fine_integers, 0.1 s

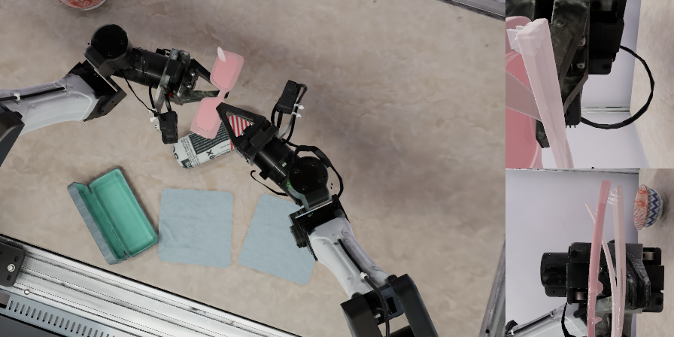R 362 17 195, 43 90 0, 4 -2 -100, 3. L 397 38 168, 1 -100 1, 0 -1 -100, 0. Camera 165 -94 1125, 13 4 -99, 31 -95 0
36198,1707,19456,-15500,3143,-3831,328,39698,3814,16805,-111,22099,-22311,0

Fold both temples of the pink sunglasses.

36199,1706,19456,-15500,3142,-3833,0,39645,3993,16946,-59,22062,-22324,16
